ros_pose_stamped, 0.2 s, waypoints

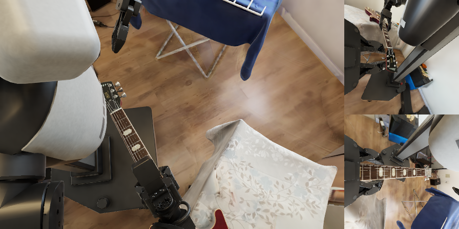R 184 -171 28, -22 45 -87, 91 41 -2, 51. L 113 235 91, -44 -71 -54, -31 69 -65, 24. Camera 241 -220 749, 4 30 -95, 99 -13 0
right_pose: {position: {x: 0.1843, y: -0.1709, z: 0.0279}, orientation: {x: -0.526, y: -0.810, z: -0.134, w: 0.222}}
right_gripper: {position: 0.0511}
left_pose: {position: {x: 0.1130, y: 0.2352, z: 0.0906}, orientation: {x: 0.055, y: -0.876, z: 0.390, w: 0.278}}
left_gripper: {position: 0.0240}

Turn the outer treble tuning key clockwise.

right_pose: {position: {x: 0.2016, y: -0.1648, z: 0.0290}, orientation: {x: -0.538, y: -0.803, z: -0.143, w: 0.213}}
right_gripper: {position: 0.0104}
left_pose: {position: {x: 0.1127, y: 0.2356, z: 0.0903}, orientation: {x: 0.055, y: -0.876, z: 0.389, w: 0.278}}
left_gripper: {position: 0.0237}
